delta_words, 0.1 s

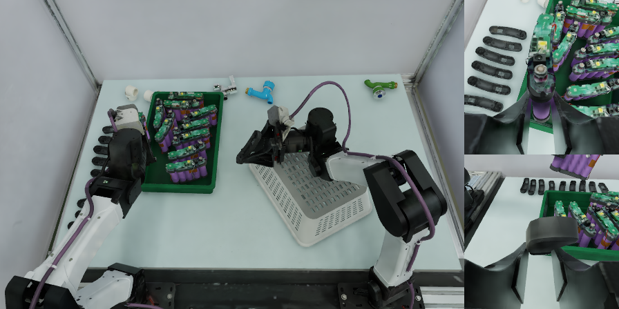R -5 764 492, -100 0 -7, -7 1 100, 26. L -284 751 521, -20 39 90, 98 1 21, 21. Camera 963, -5 84 54, 100 6 0

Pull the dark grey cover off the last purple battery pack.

R left 2 near 2 tipnear 1 close 26 L left 1 near 2 tipaway 0 close 21
